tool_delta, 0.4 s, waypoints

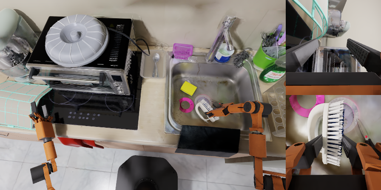R 383 1000 325, -17 95 25, 84 1 54, 41. L -571 773 301, -40 -10 91, -7 -99 -14, 71. Camera 1037, -3 91 41, 100 4 0

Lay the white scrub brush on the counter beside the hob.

R504498487500500500487 L500500500500500500502
